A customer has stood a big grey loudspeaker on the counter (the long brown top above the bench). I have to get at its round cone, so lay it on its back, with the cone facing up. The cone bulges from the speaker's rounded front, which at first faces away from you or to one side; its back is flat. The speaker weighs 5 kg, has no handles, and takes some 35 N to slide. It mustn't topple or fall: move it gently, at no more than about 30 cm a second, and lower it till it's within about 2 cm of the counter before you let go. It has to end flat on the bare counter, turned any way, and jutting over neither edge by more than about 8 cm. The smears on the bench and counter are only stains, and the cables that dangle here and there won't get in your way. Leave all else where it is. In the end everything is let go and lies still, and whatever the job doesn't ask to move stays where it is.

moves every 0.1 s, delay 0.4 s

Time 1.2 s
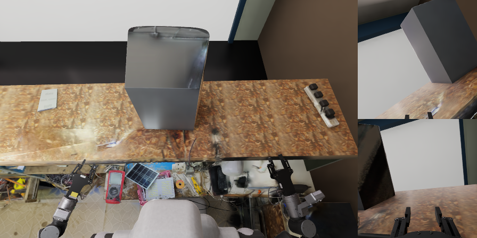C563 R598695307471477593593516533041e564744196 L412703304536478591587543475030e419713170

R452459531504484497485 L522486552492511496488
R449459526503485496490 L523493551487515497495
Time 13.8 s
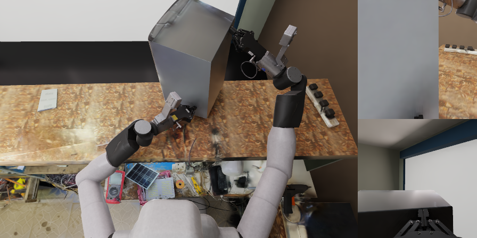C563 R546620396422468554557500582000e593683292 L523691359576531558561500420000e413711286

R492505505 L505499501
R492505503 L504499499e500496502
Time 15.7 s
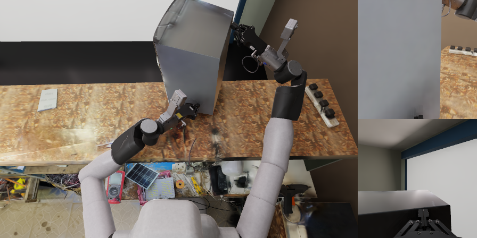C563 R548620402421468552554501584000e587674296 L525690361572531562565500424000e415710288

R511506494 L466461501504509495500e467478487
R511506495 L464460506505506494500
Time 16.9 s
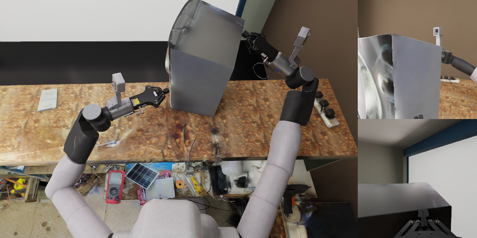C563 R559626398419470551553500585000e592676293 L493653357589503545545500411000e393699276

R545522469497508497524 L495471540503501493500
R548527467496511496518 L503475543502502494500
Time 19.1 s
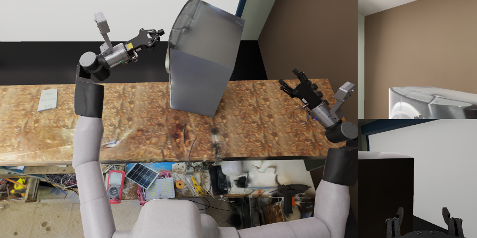C563 R603648368441486580581500559070e626690244 L490622396589479541542500409000e422676297

R502498504500495501500 L511501494
R502497503500495501500 L506501495500498500500
R501496502 L503500498
R501496501 L504499498
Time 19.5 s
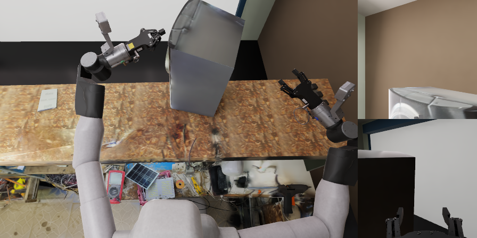C563 R603649368440487579579500561070e625691245 L492622396588479542543500410000e422676297

L503498499
L504497498
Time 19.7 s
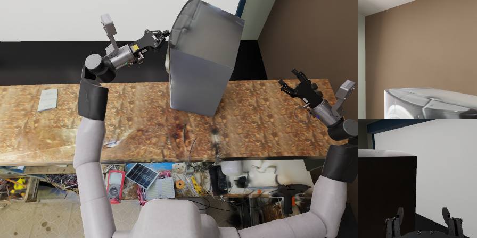C563 R603649369437487576577500564070e624692249 L495622394588479543544500410000e422678297

L505497497499501501500
L506496496
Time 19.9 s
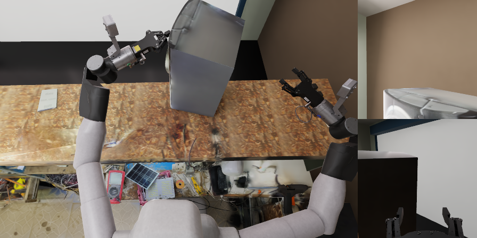C563 R603648369436486575576500565070e624692250 L496622394587479544545500411000e422679297

L508495496
L509496496
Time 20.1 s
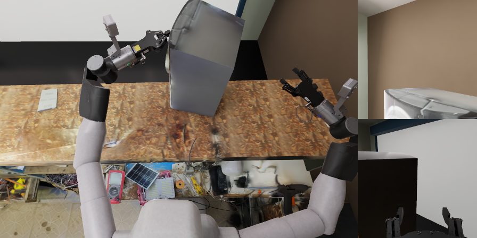C563 R603648369436486575576500565070e624692250 L496622394587480545546500411000e422679297

L511495495500501501500
L513495493
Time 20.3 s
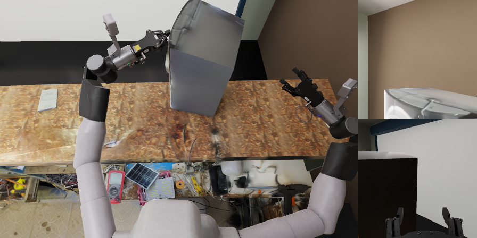C563 R603648369436486575576500565070e624692251 L496622394587480545546500411000e422679297

L515494492
L516494491500502501500
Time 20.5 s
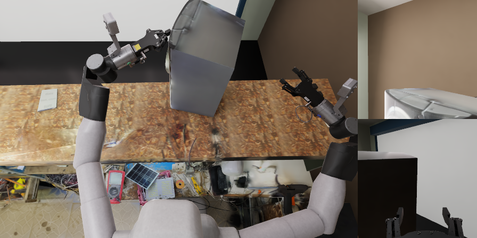C563 R603648369436486575576500565070e624692251 L496621394587481545546500411000e422678298

L518493490499502502500
L520492490500502502500
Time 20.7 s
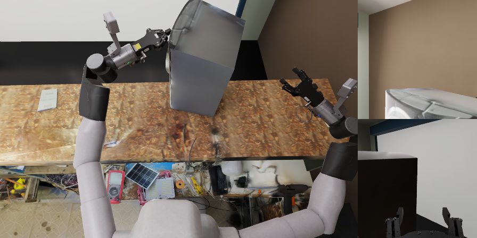C563 R603648369436486575576500565070e624692251 L497621395587481546547499412000e422678298

L523491489500502502500
L524490488500502503500
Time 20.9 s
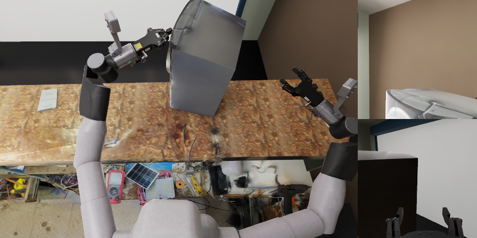C563 R603648369436486575576500565070e624692251 L498620394587482546547499412000e423677298

L529489487499502504500
L533487485499502504500
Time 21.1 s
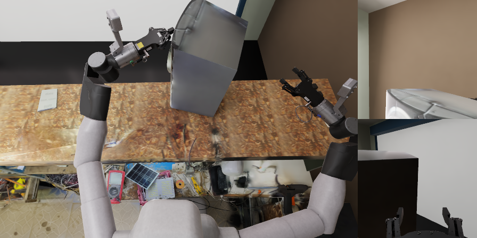C563 R603648369436486575576500565070e624692251 L500619394587483547547499412000e424676298

L539486483499503504500
L541487482498503504500
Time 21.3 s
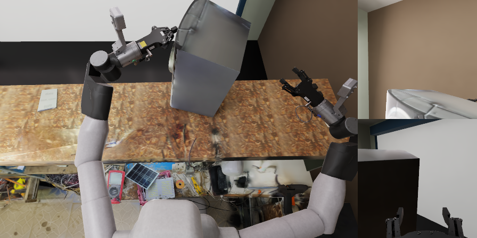C563 R603648369436486575576500565070e624692251 L502617393587484547547499412000e425675298

L545488481498502505500
L547489480498502506500
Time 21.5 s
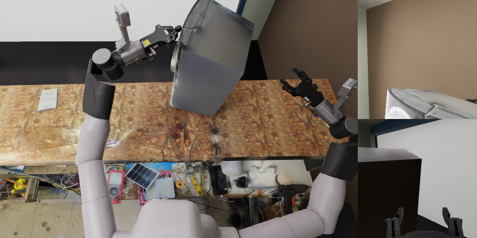C563 R603648369436486575576500565070e624692251 L507615392587487547548499412000e427672298

L547491480498502506500
L546493481498502506500
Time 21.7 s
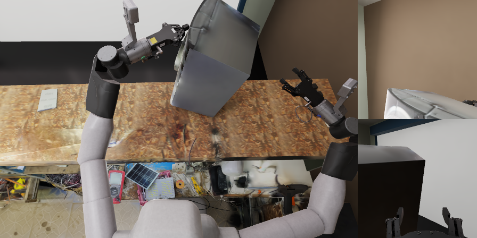C563 R603648369436486575576500565070e624692251 L513612390588490547547499412000e430669299

L543496482497503505500
L541498483497502505500
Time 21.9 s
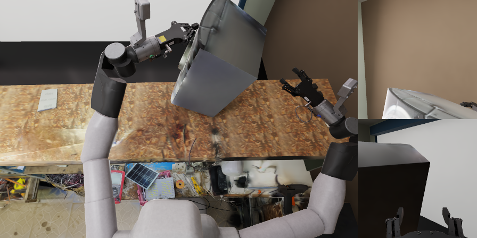C563 R603648369436486575576500565070e624692251 L520610388588493547547500412000e435665299

L535500485498501505500
L531501487498501504500
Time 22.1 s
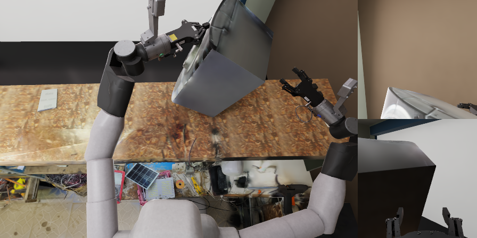C563 R603648369436486575576500565070e624692251 L528608385588497547547500412000e440661299

L524501491498501503500
L518501494498501503500
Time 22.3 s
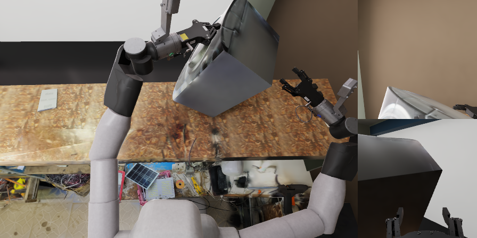C563 R603648369436486575576500565070e624692251 L536606383588500547547500412000e445658298

L509501497
L502500499
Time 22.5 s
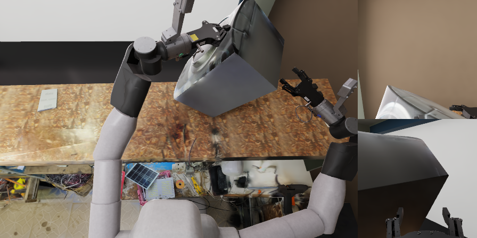C563 R603648369436486575576500565070e624692251 L543606380589503546546500411000e450655297

hold
hold
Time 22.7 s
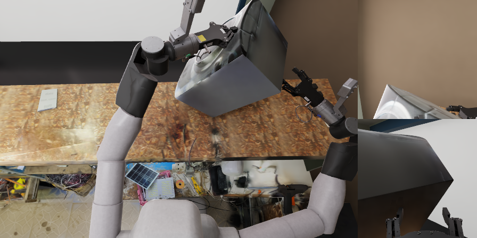C563 R603648369436486575576500565070e624692251 L547606379589506545545500411000e453653296

hold
hold
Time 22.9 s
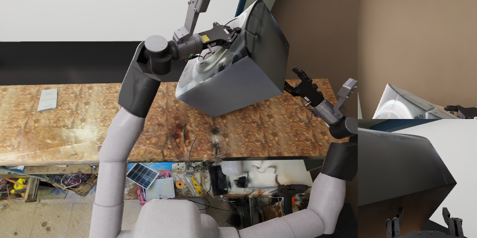C563 R603648369436486575576500565070e624692251 L549606378589507545545500411000e455652295

hold
hold
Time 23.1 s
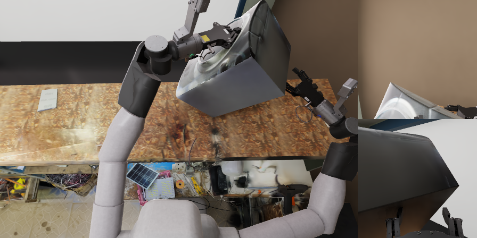C563 R603648369436486575576500565070e624692251 L549606378589507545545500411000e455652295

R502502501 L501501498
R506504502 L503501496
R512509499500501499500 L506500495
R516511496499502499500 L508500496499500501500
R522517493498503499500 L512501495
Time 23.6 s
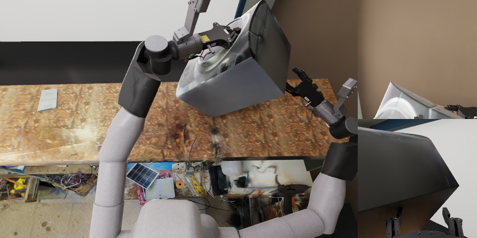C563 R603648369436486575576500565070e624693251 L549606378589507545545500411000e455652295

R526521491497503498500 L515500493500500502500
R529526490496504498500 L501501496499500503514e498491496
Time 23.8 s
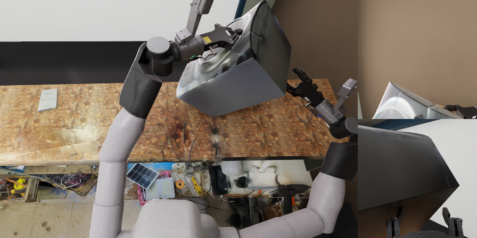C563 R604649370435486575576500565070e624693251 L550607377589507545545500411000e455652295

R530528489497504498500 L487501497499501503508e487492499
R529531489497503498500 L467501503499499505518
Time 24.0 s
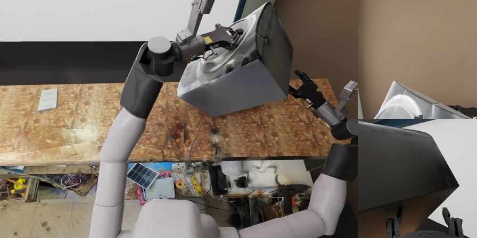C563 R607651369436487576577500564070e624692249 L551607377589508545545500411000e456652295

R528532490496503498500 L457501502498500506512
R525532491497503498500 L454499500498500506523
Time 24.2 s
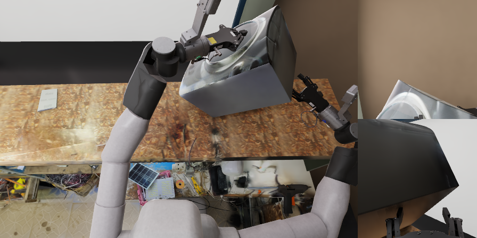C563 R612656367438490577578500563070e625691246 L554607375589510545545499411001e457651294

R523532491497504498500 L452500501498500506516
R521534491496504498500 L453501500498500506523
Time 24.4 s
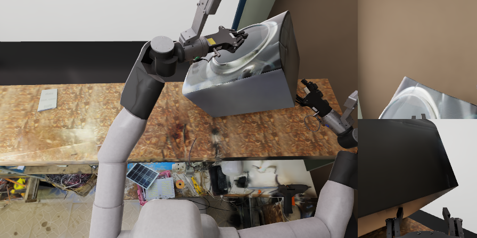C563 R618662365439492579579500561070e626690243 L551608374589513544544500410010e454649294

R520534491496503497500e501495493 L452500501498500506516
R518533492495503495500e500498496 L453500501498500506523
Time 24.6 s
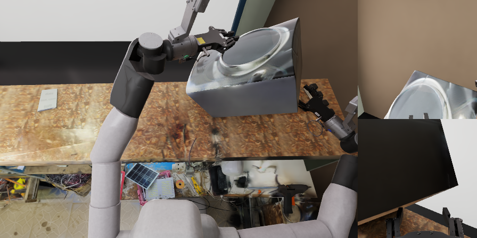C563 R624669363441496580581500559070e626688241 L543608374589518543544500410021e449648294

R515529493495502494500 L452500502497499506516
R511526494495502492500 L458500503498499505518
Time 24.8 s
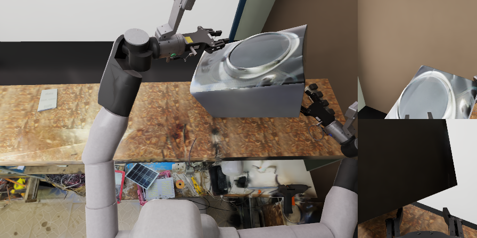C563 R628676362443498582582500557070e627686238 L534609373588523542543500410035e443646293

R509521495496501491500e500492498 L465499503499499504511
R506514496497500491500 L480499502500499502506
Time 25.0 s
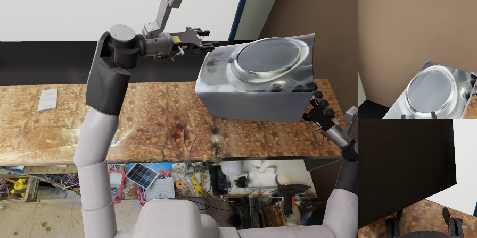C563 R633685360445505584584500555070e627685237 L526609372587527540542500409049e439644291

R505507498500500493500 L490498502
R505496501502500495500 L497499501
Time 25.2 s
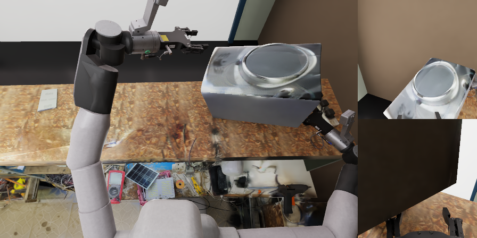C563 R637695359448513584585498553070e627685236 L517610371586532539541500409062e436642290

R505495501500500495500 L498499501
R505489503501500498500 L498499501
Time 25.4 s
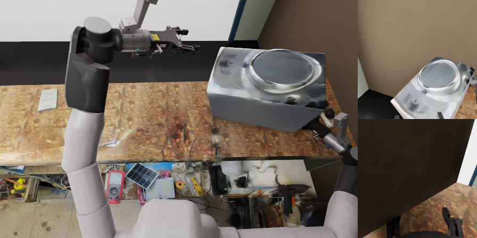C563 R639704358450523583585495552070e627684236 L512610371585535539541500409069e434641288

R506489503501501498500 L498499501
R508491502500501498500 Le497496496
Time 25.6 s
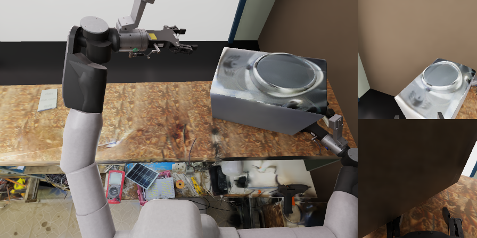C563 R639710357451529582584493553070e627685236 L511610372585535539542501409069e434640288

R509494501499502498500 Le496495496
R511495500499502498500 L496501503
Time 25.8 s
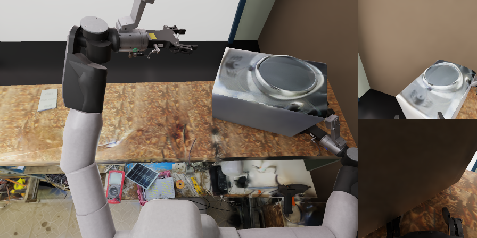C563 R639712357451533581584491554070e627686237 L511610372585535540542500409069e434640288

R513496499498502498500
R515496498498502498500
